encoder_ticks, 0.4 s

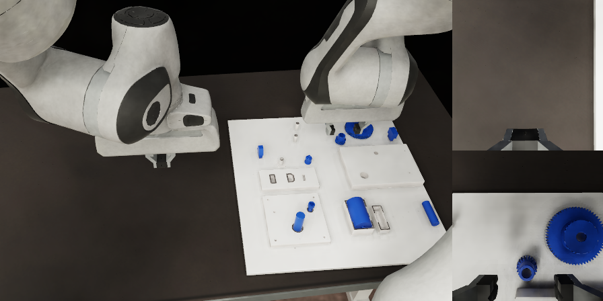R joints -6 27 -2 -131 4 158 36, 522 -332 49, 0 1 -100, -5 -100 -1, 47. L joints -6 7 -18 -147 5 153 20, 409 56 129, 0 0 -100, -6 -100 0, 0. Camera -98 27 708, 66 -11 -74, -14 -99 2
1974,2355,2025,563,2096,3842,2453,47,1975,2125,1839,377,2100,3794,2273,0

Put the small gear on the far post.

1983,2359,2017,565,2082,3844,2470,48,1975,2125,1839,377,2100,3794,2273,0
